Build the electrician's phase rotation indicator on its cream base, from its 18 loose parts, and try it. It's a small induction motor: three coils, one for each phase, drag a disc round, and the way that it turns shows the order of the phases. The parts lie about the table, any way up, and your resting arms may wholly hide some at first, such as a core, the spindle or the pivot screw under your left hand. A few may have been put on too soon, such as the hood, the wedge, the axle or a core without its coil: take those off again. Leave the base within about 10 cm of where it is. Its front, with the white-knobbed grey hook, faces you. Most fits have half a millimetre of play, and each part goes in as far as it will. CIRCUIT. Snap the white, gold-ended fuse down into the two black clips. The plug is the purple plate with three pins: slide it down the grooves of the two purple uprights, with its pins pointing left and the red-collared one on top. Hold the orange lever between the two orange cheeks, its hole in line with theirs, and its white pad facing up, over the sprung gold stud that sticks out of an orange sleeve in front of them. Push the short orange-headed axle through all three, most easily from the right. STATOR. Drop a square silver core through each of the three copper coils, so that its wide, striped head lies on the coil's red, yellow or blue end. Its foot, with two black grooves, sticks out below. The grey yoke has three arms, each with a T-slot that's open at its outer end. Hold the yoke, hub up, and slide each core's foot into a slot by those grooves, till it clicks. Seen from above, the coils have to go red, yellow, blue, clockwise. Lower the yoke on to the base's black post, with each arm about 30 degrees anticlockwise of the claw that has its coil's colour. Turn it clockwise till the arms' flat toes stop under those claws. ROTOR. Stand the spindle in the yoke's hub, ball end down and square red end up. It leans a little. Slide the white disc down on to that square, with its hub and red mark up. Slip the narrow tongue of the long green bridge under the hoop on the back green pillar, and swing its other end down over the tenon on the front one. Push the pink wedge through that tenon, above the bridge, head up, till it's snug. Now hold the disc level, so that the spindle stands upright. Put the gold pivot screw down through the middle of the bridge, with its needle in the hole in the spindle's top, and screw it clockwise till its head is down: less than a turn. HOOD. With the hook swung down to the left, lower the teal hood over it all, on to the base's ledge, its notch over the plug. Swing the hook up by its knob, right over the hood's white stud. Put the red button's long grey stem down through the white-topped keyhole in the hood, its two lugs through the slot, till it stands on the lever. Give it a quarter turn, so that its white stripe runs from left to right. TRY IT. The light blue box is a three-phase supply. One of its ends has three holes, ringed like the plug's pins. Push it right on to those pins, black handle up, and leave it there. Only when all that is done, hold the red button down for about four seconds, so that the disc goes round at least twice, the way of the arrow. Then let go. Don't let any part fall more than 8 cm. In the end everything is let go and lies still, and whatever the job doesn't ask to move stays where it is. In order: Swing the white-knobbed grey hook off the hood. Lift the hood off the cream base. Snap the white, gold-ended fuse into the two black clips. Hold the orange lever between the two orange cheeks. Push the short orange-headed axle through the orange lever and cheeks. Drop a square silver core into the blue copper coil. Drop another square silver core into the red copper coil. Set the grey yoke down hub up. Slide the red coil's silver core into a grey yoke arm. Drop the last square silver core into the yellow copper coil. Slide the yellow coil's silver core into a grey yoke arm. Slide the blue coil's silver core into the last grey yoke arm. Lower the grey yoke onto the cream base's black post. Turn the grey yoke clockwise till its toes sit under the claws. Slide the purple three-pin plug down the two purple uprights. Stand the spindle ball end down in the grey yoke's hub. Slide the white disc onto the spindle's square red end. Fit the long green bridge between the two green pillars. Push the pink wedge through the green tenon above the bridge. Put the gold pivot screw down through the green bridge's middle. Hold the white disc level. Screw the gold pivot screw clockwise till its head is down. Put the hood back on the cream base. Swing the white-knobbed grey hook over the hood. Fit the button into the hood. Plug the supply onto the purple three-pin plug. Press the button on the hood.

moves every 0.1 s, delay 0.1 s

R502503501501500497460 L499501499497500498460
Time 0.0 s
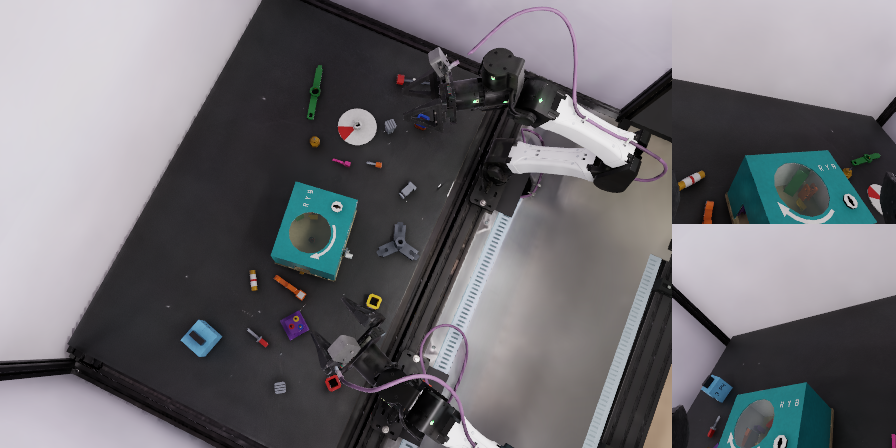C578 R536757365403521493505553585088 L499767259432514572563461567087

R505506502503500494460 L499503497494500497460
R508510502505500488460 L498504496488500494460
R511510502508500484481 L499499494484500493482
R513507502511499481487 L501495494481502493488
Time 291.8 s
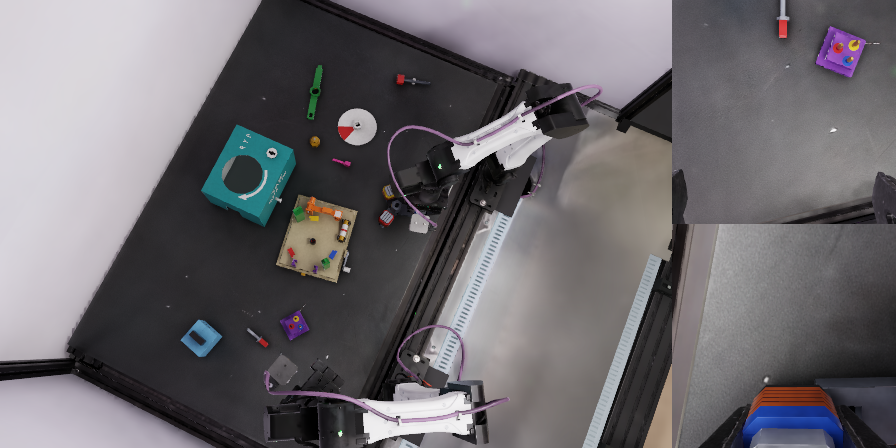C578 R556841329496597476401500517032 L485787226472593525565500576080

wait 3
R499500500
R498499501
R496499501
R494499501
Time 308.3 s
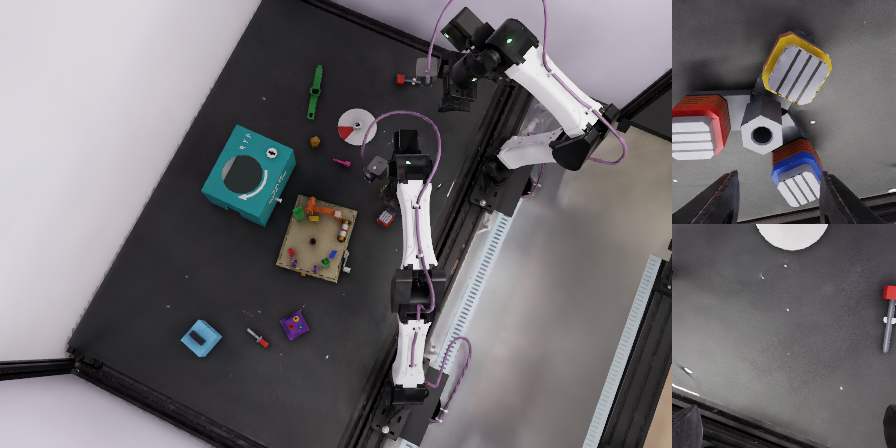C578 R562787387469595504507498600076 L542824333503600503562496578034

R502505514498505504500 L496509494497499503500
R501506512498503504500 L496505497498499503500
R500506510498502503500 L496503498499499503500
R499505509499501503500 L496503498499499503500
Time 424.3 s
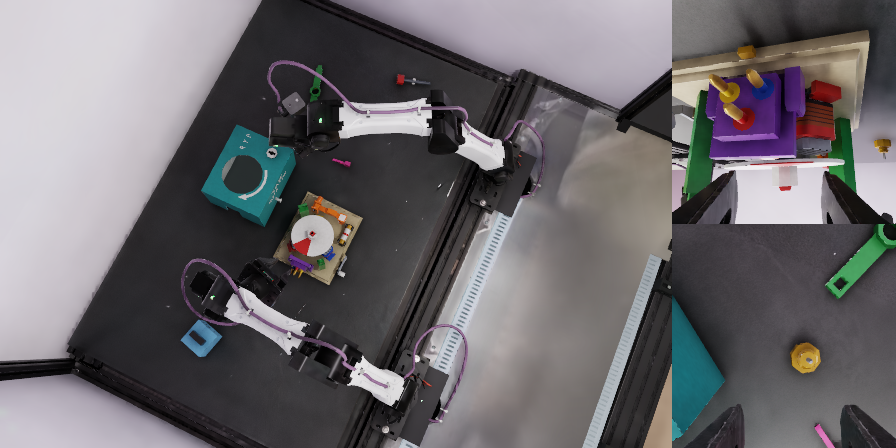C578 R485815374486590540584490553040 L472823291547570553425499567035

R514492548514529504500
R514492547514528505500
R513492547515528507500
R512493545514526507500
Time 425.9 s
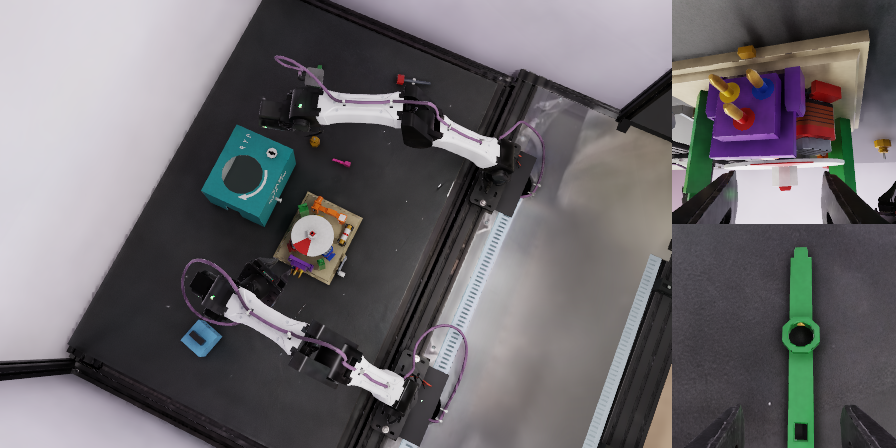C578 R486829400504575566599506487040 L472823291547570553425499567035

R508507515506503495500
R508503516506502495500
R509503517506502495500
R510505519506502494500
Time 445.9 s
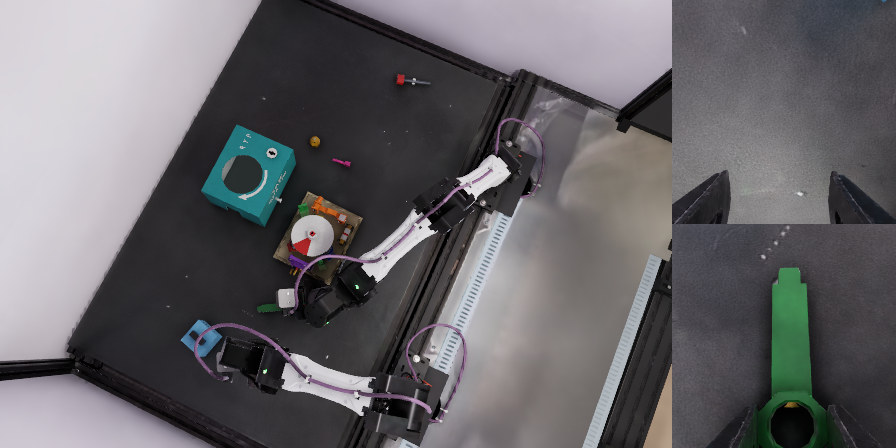C578 R474842270429570493490501600028 L459826236474596498492500600042

hold
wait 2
R500501501501500500514
R500501501501500500512
R507493501500500500511
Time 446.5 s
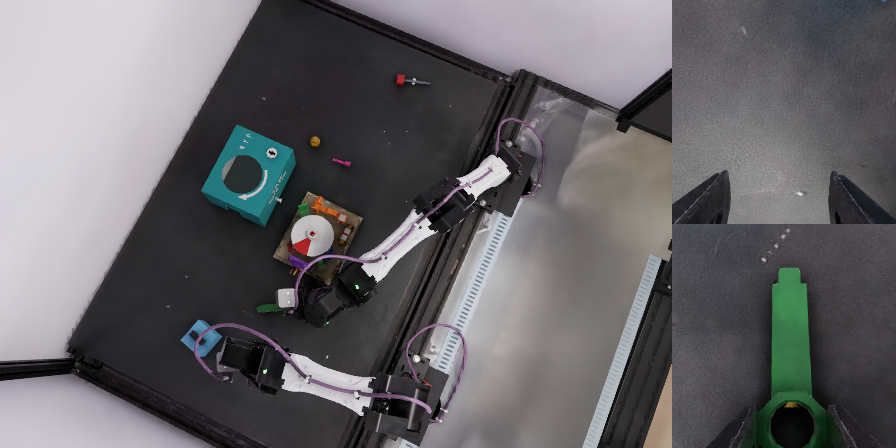C578 R474842270429570493491501600033 L459826236474596498492500600042

R514486500
R517474500
R515462497
R511453496
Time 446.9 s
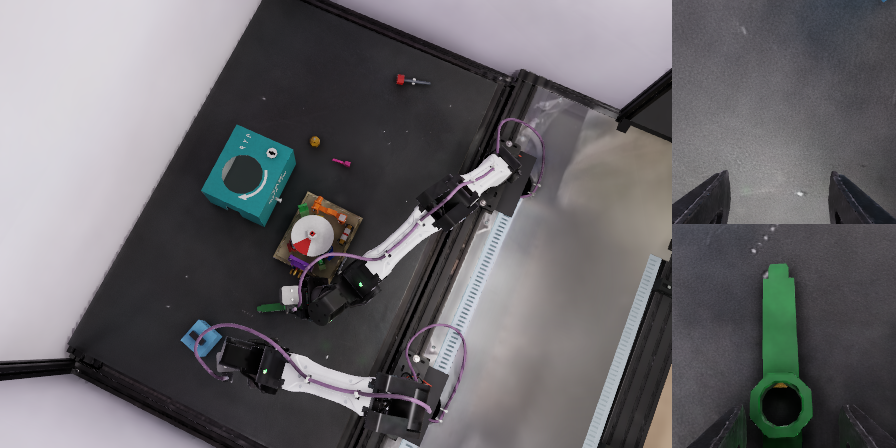C578 R476837271428569493491501600038 L459826236474596498492500600042

R510453498
R509459501502499497500
R506458502502500496500
R506454503502502495500
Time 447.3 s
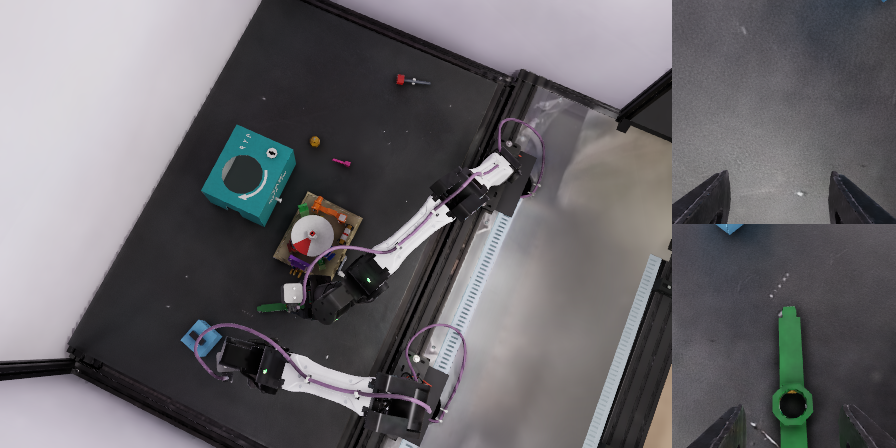C578 R478826270427568492491502600038 L459826236474596498492500600042

R506458503501502495500
R510462515501503493500 L505501508
R516471526502503491500 L509502515
R516483526503503491500 L509502515
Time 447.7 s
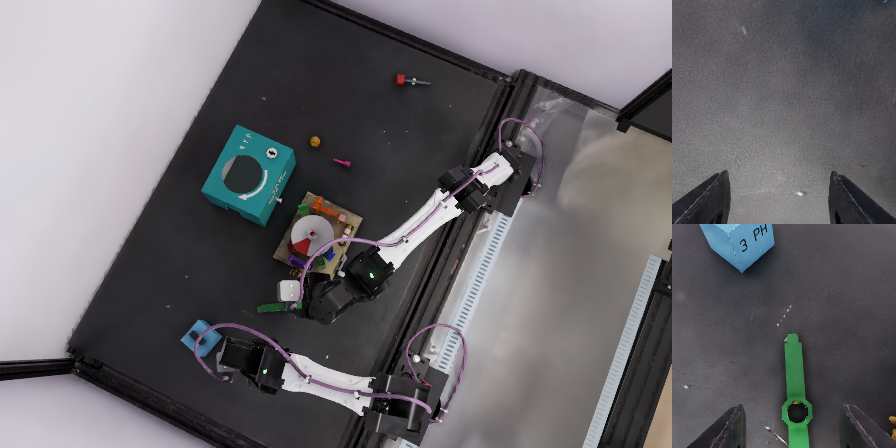C578 R479812271429570493494503600038 L459826237474596498492499600042

R516484531501503491500 L514503521
R516488538500504491500 L518504523
R519493546500505490500 L523506528
R522500550500505488500 L527507531
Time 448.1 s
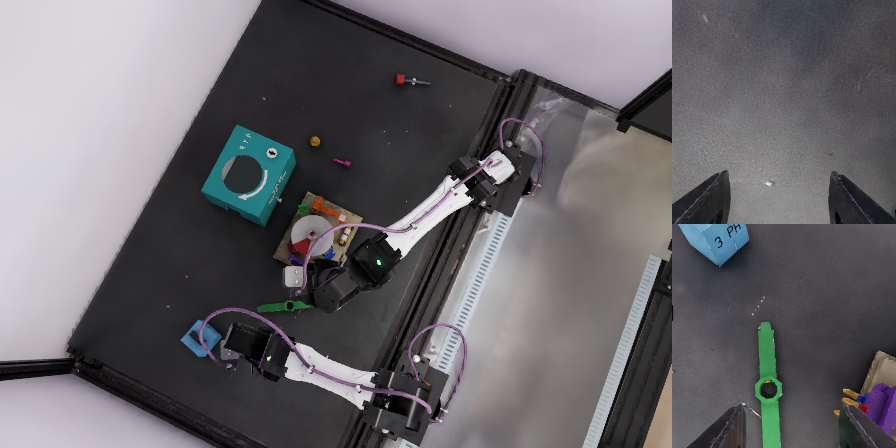C578 R482806279431572497498502600038 L461826244473596500494499600042

R523505548499504487500 L529508531499497499500
R523509545498504487500 L529507531499496500500
R518512531498502488500 L523506519499495500500
R519512530498502488500 L523507517498495499500
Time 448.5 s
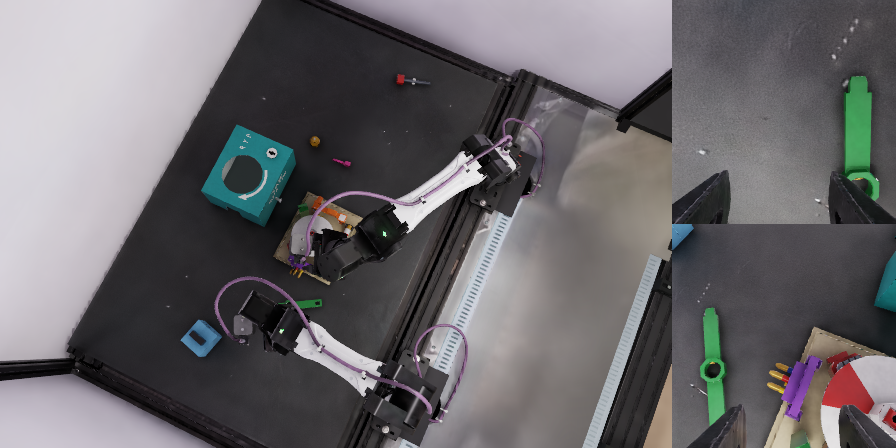C578 R487803295435576501505502600038 L468827256473596501496498600042

R520512531498502488500 L522508516498495499500
R524514539498503486500 L525509522497496499500
R520511532498503488500 L522509517497497498500
R519508533498503488500 L518510511497496498500
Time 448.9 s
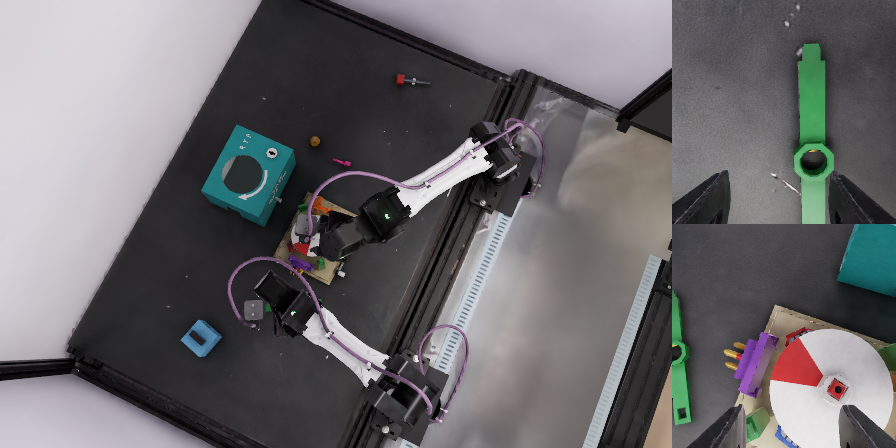C578 R491804307441581504511503599038 L474828266473596501495497600042

R521510533498503487500 L513508507497495499500
R526514538498503485500 L513507509497496500500
R522514531498503487500 L511506508497498500500
R523512532498503487500 L507508504
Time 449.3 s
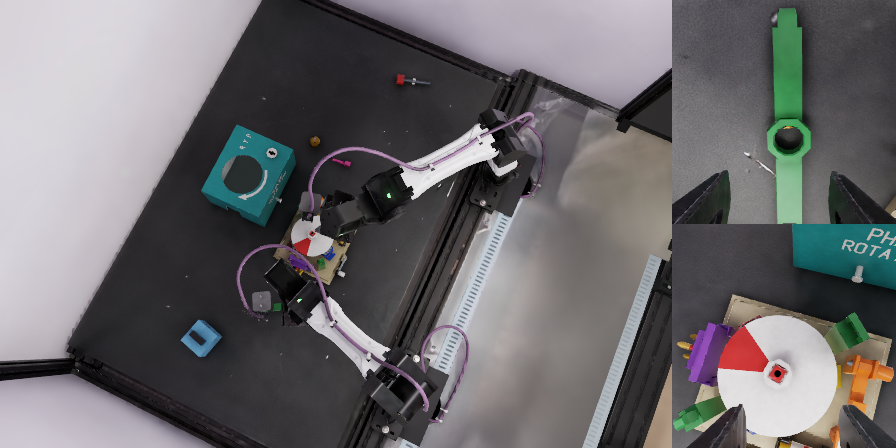C578 R494804316446584506516503599038 L477830269474597500493498600042

R523512531498502486500 L501509499498498500500
R527514538498503485500 L500511499
R523513531498502486500 L499510499
R524512531498501486500 L500507499
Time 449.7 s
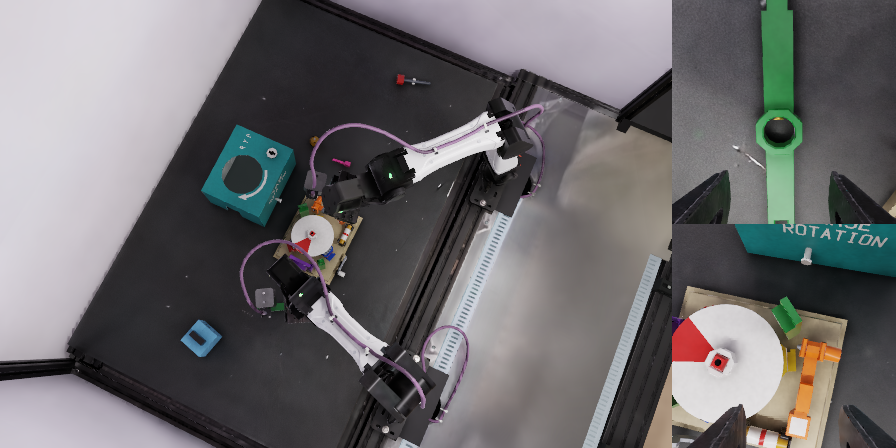C578 R498804327451587509523503597038 L478832270475597499493499600042

R524512530498500486500 L501505498
R528514536498500485500 L501504497
R524513530498500486500 L502504497
R525513529498499487500 L502504497
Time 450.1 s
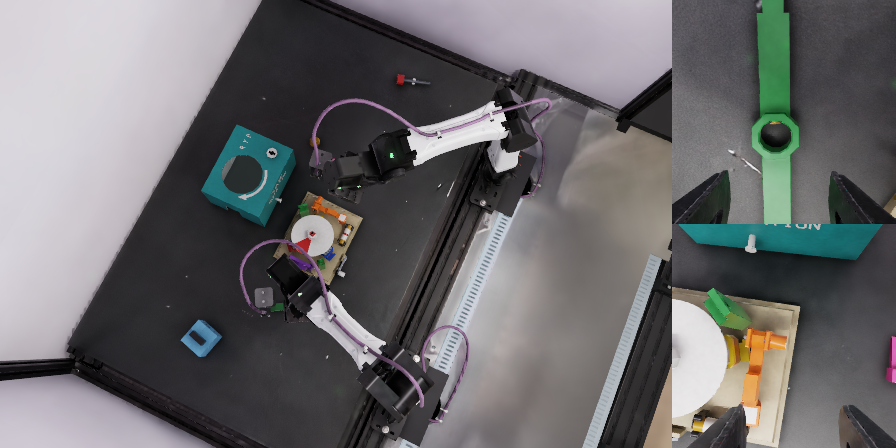C578 R503804341458590511530502595038 L477832270475597499492499600042

R525514528497499487500 L502505497
R528518534497499485500 L502505496
R524515528497499487500 L503504496
R523521526497499487500 L502502498
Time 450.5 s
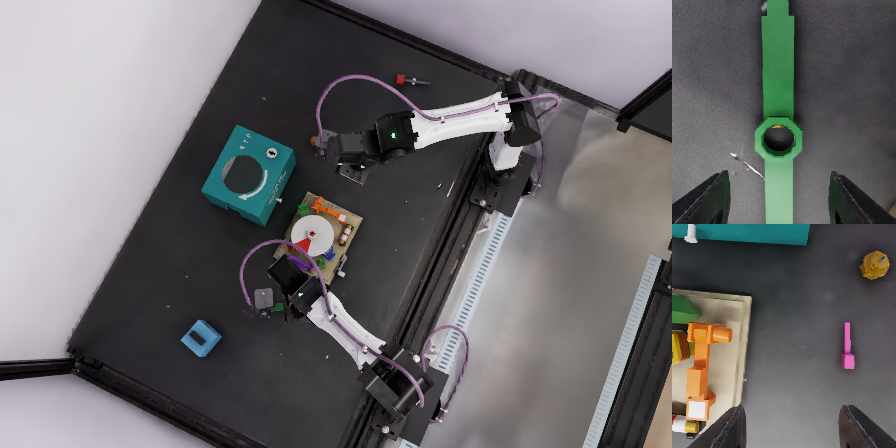C578 R507805352464592513535501594038 L477833269474597498491500600042

R523527523497498487500 L502501500
R522528521496497488500
R518536517496498489500
R512541510496498491500
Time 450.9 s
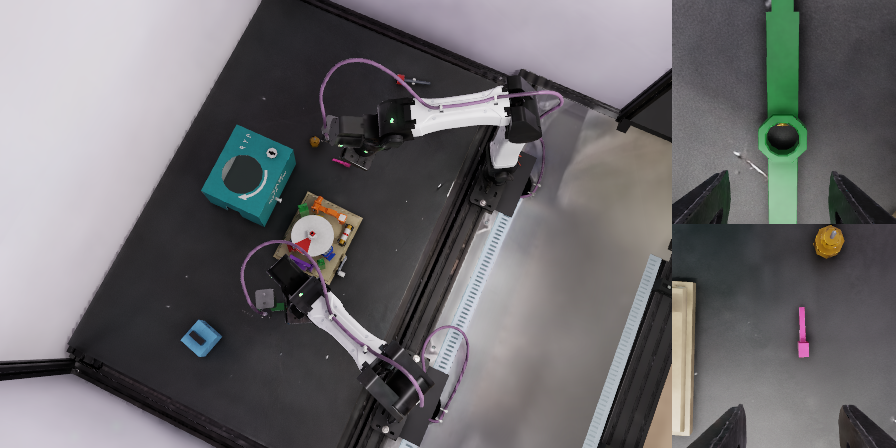C578 R512811359471595513537498593038 L477833269474597498491500600042

R506534501496497494500
R502534497496496496500
R498533497496497497500
R499536496496497496500
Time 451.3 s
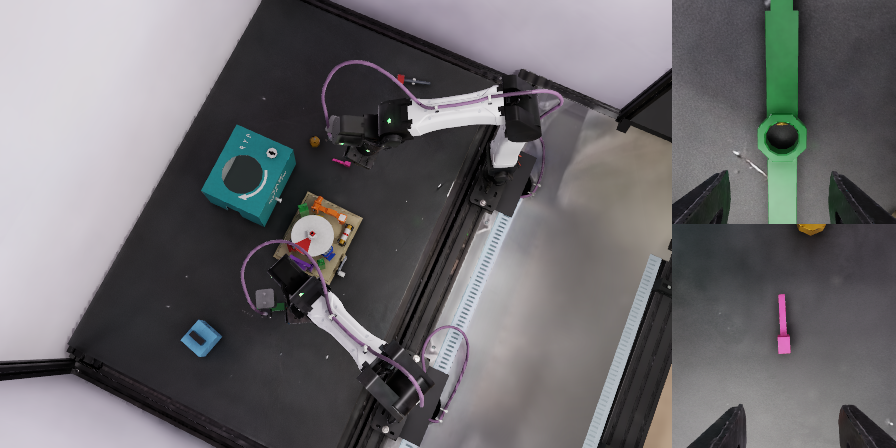C578 R514819361473595514538497593038 L477833269474597498491500600042

R499535496496497496500
R499530496496497496500
R500530497496497494500
R500528497496497494500
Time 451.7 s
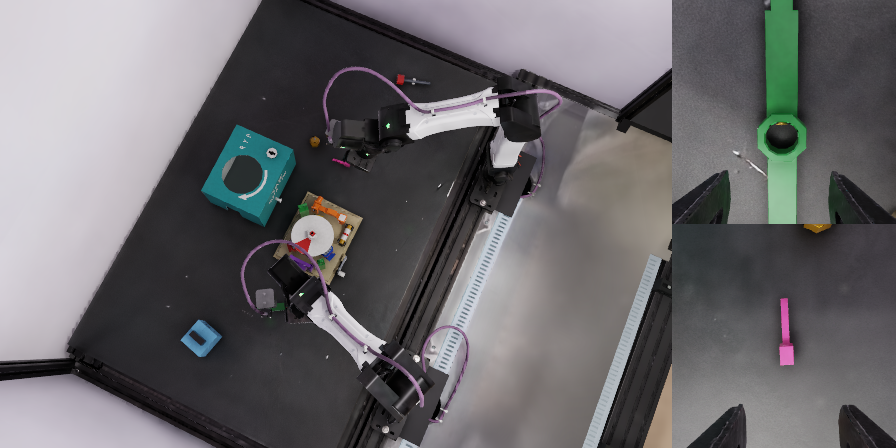C578 R513824361471595514538498593038 L477833269474597498491500600042

R501528497496497494500
R503529497496497493500
R503529497496497493500
R503529498496497493500
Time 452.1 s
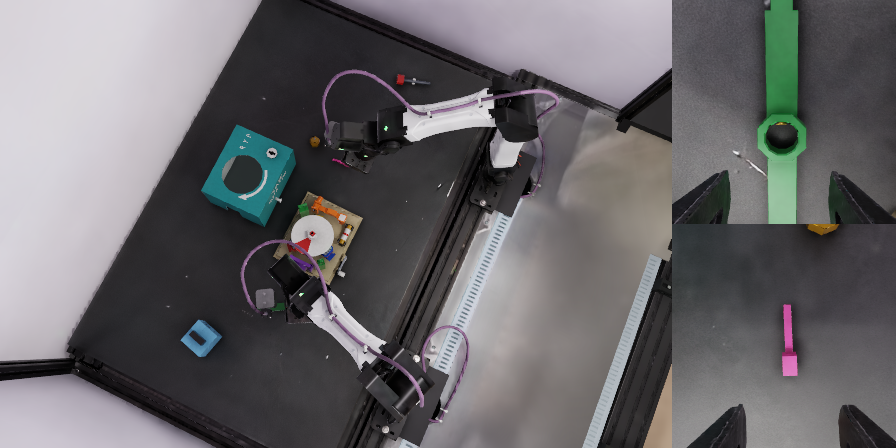C578 R512826361471595513538498593038 L477833269474597498491500600042

R504528497496497492500
R505524497496497492500
R505521497496497492500
R505519497496497493500
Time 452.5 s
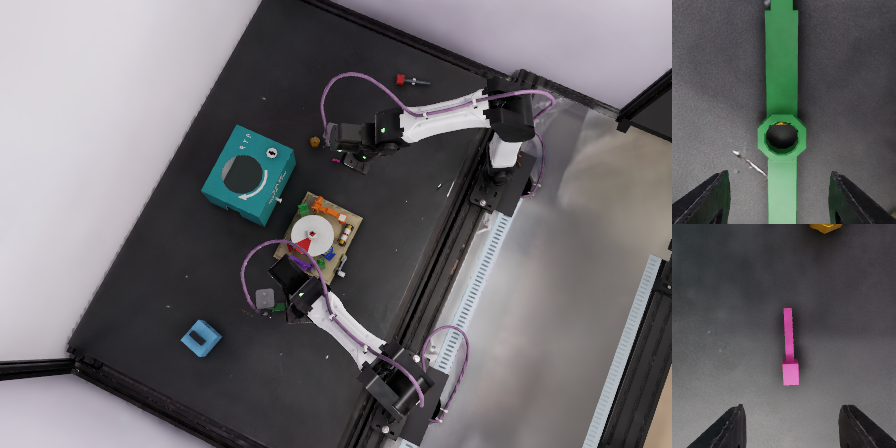C578 R512829362471595513538498593038 L477833269474597498491500600042

R505519497496497493500
R506519497496497493500
R506517497496497493500
R505510497497498495500
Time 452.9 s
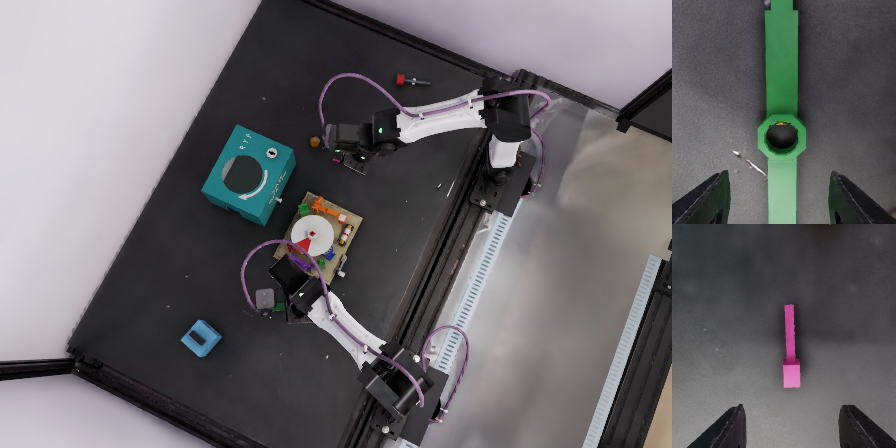C578 R512832361474596511537499593038 L477833269474597498491500600042

R504504497498499498500
R503500498
R503499500
R503499500
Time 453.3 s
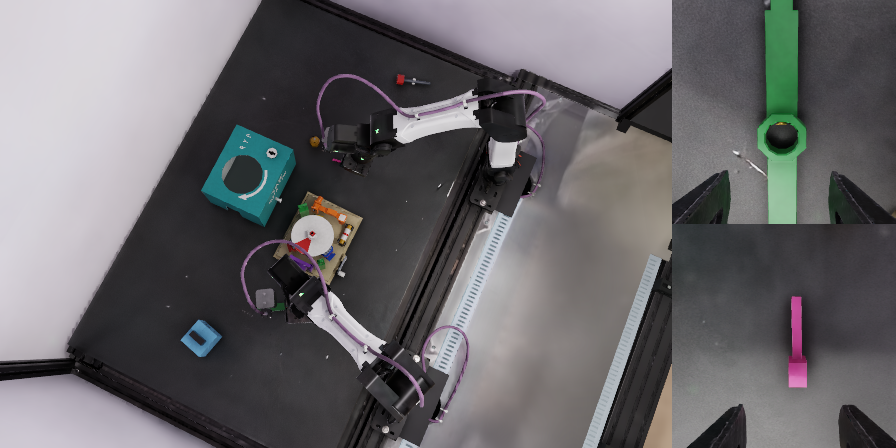C578 R512834361476597509535500594038 L477833269474597498491500600042

R503499501
R502499501
R502499501
hold
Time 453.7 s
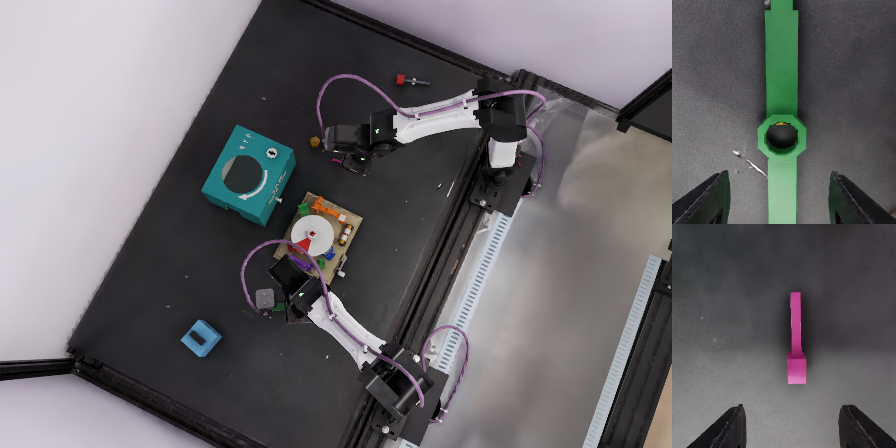C578 R513834361477597509535500594038 L477833269474597498491500600042

hold
R499497501
R499497501
R499497501
R499497501
R499497501
R499497501
R499497501
R499498500
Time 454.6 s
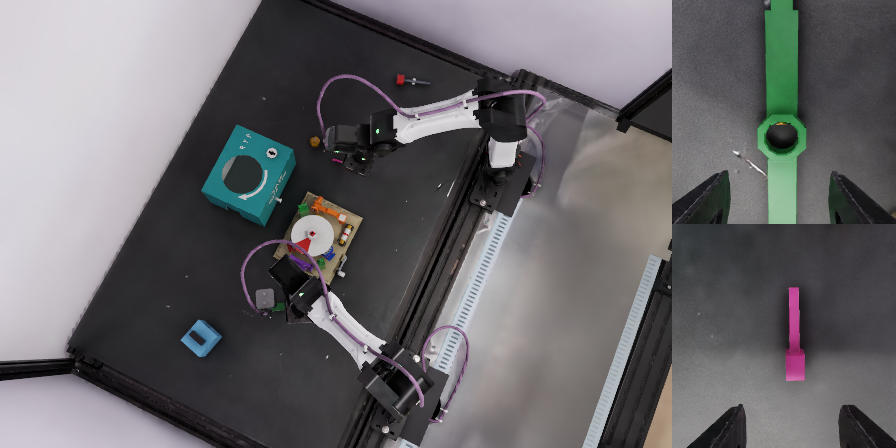C578 R513834361477597509535500594038 L477833269474597498491500600042

hold
hold
hold
hold
R497507502501500500485 L497507499
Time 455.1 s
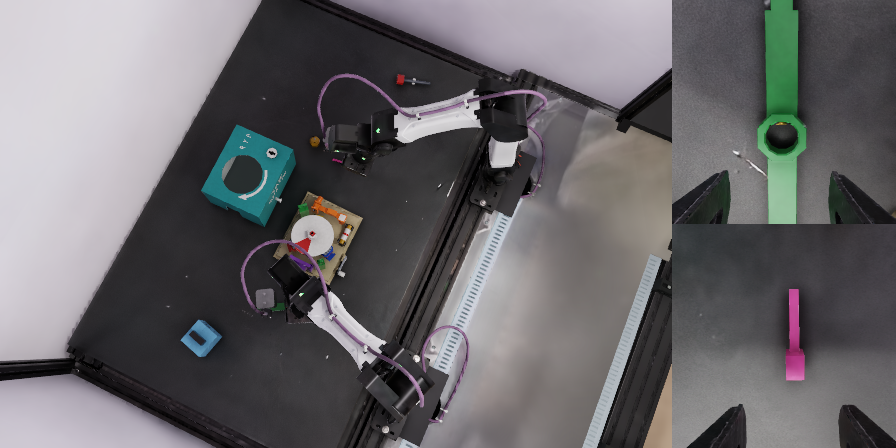C578 R513834361477597509535500594038 L477833269474597498491500600042

R495514503501500501485 L495514499500499500500
R495514503501500501490 L494513499
R494518504 L492513502
R493519504 L490510503503499502500
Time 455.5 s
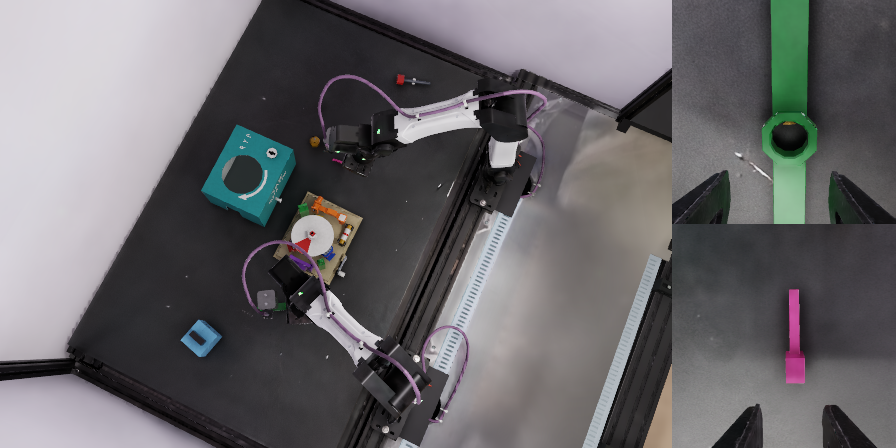C578 R513835361476597509535501594024 L478837269476597496491502600042

R492522505 L489510503503499502500
R494522504 L489509502502499502500
R495522504 L489508502502499502500
R495520503 L490507503503499502500
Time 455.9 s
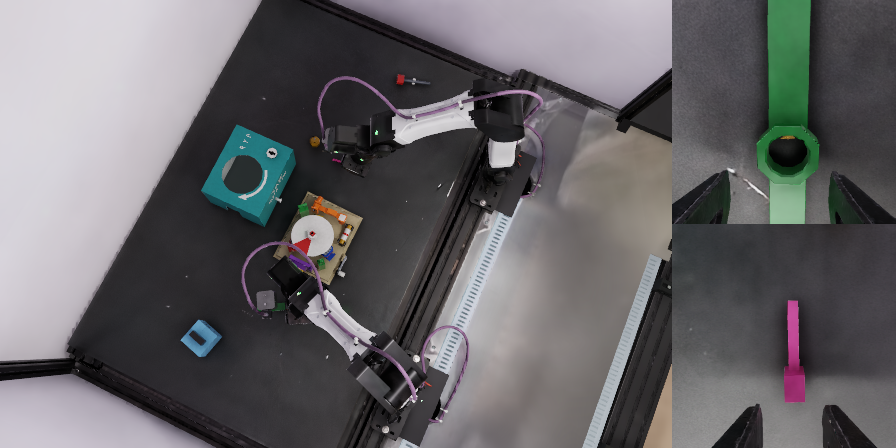C578 R512838361475596509536501593024 L477840269476597496491502600042

R495520503 L490508502503499502500
R495521503 L490508501
R496520503 L491507502
R496517503 L492504502
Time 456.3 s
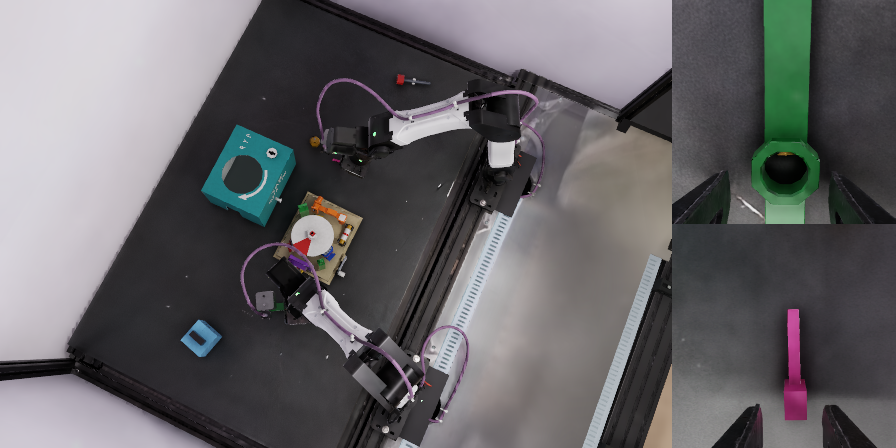C578 R511841362475596509536501593024 L476843269476597496490502599042

R497514502 L493501502
R498512502 L493500502
R498512502 L493499502
R499512502 L494499501
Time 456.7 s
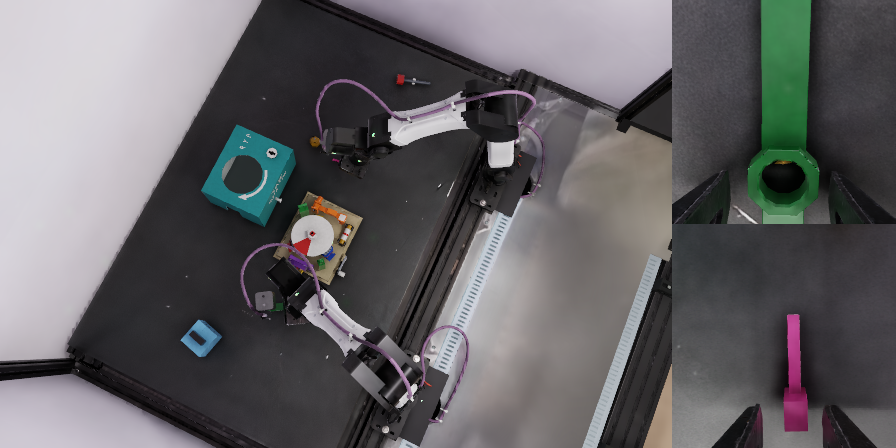C578 R511841362474596509536501593024 L476843269475597496490501599042

R499511501 L495500501
R500507501 L497500502
R499502501 L498500502
hold
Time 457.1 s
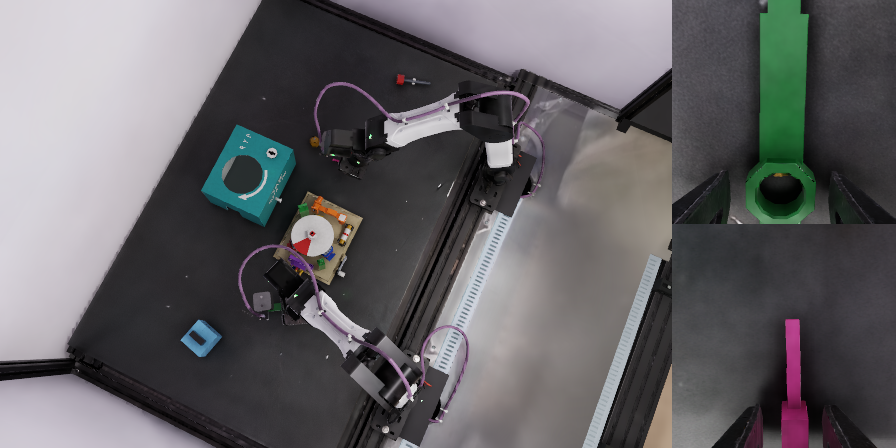C578 R510844362476597509535500594024 L475843269474597498489499599042

hold
R500499500501500500476 L500499500500500500460
R500499500501500500476 L500499500500500500460
R501500500500500500488 L500499500500500500474
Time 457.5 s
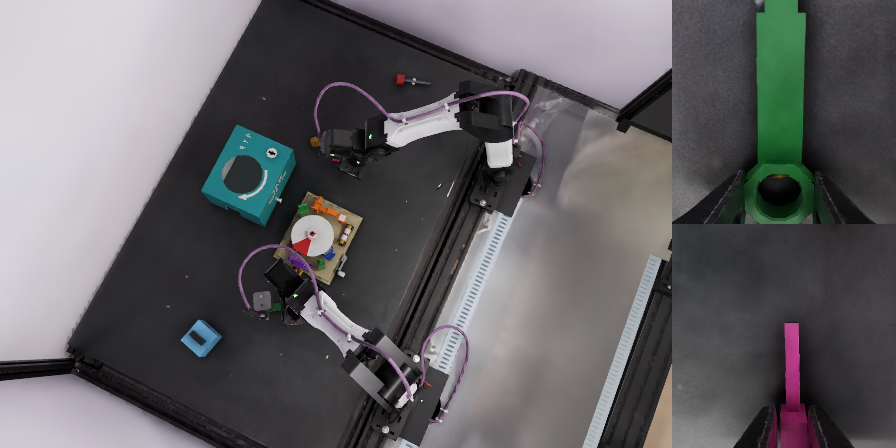C578 R510844363475596510535499594009 L475844269475597498490499599028

R500499499500500500492 L500499500500500500474
R500500499500500500492 L500499500500500500474
R500500499500500500492
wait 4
R500492499 L500490500
R501484499 L500482500
R502477490500497502492 L500468499
R503471481500495505492 L498454501
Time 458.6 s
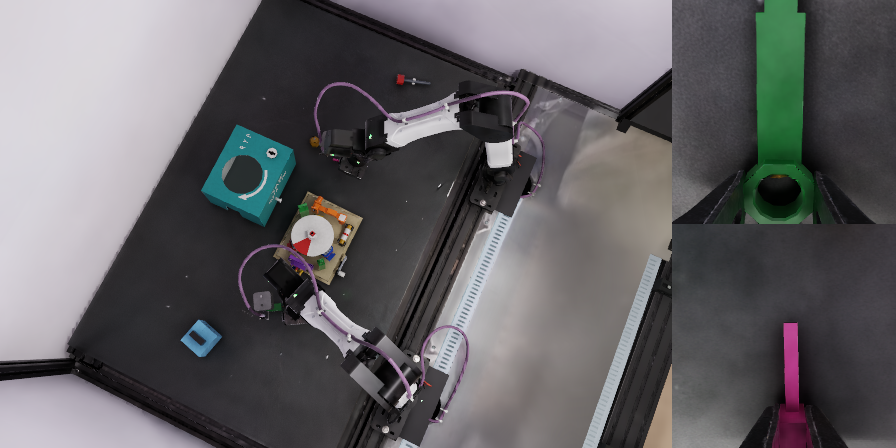C578 R511844363476597510535499594009 L475843269476597497490501600028

R504465470500491510492 L497442503
R505463459500487515492 L497437502502500503490
R505472467500489513492 L500451499
R502475468500487516492 L504458496499505499490
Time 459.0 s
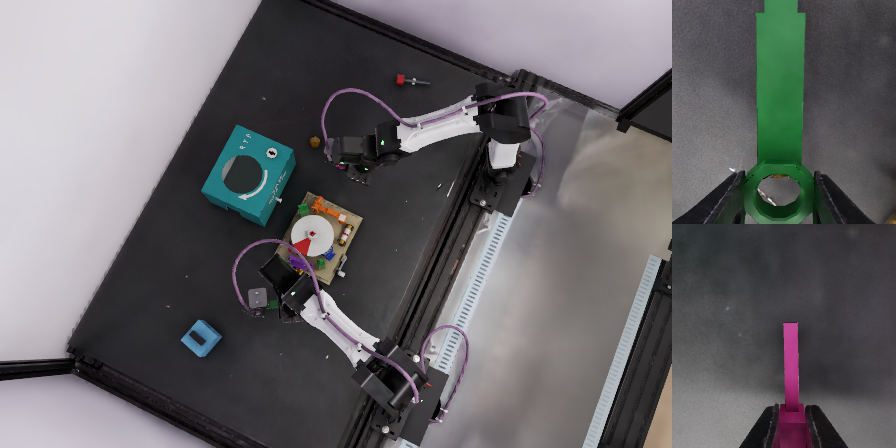C578 R514836353468594507526501597009 L473828270474597499490499599028

R498475468500486519492 L505462495497510498490
R500473462500483521492 L505457497497517497490
R497467457500480524492 L503450500498522498490
R492464458499480526492 L507452506498525497490
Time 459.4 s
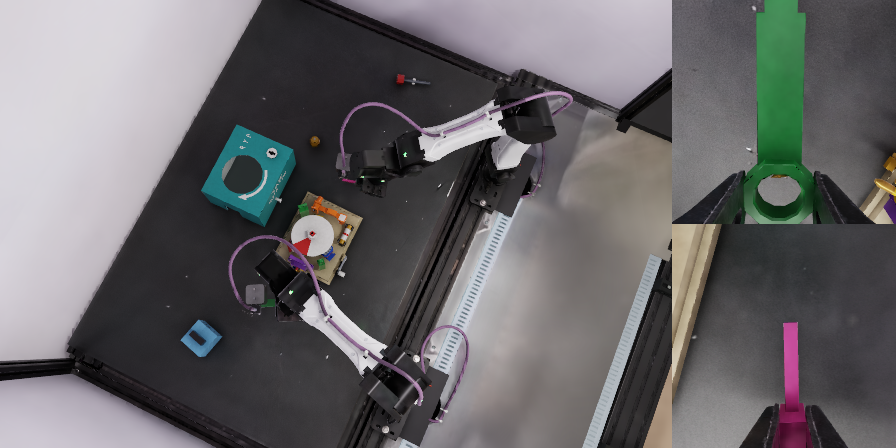C578 R517833344455589502511504599009 L474820270477597498502502600028

R493466459499480527492 L511455510498527496490
R494467458499480526492 L515463516497529496490
R495465456499480527492 L518472520497529495490
R495462454499481527492 L520482525496530495490
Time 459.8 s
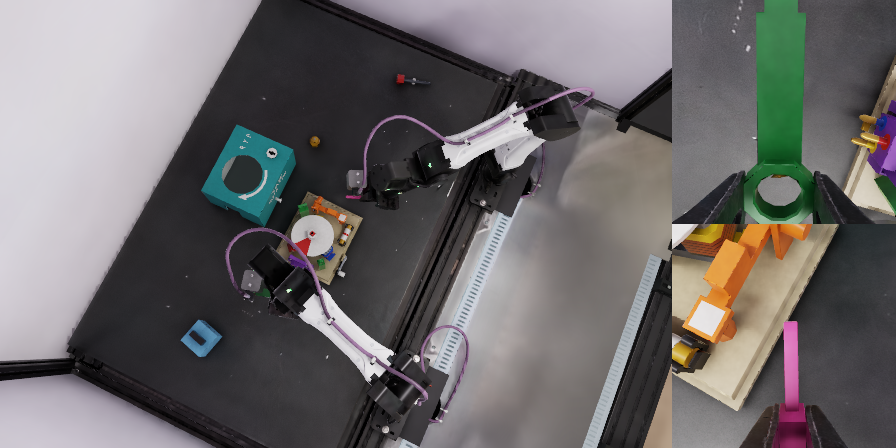C578 R519828332439579491490504599009 L474808274479598503526503597028

R495460453499481527492 L520490527495530494490
R494465465498487522492 L515495519496522495490
R494466468498489519492 L514495519497521496490
R496467469498491517492 L514493520498522496490
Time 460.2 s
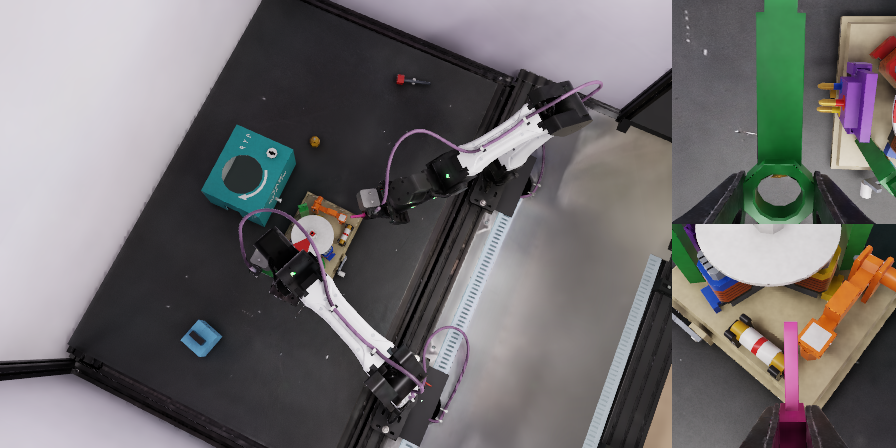C578 R520822321429568480475501597009 L478806280484599503548505588028

R497472474498492514492 L513493523499522497490
R497477482498495511492 L513494524499522497490
R495482492498498509492 L512496518499518497490
R495484496498499507492 L510496515499515498490
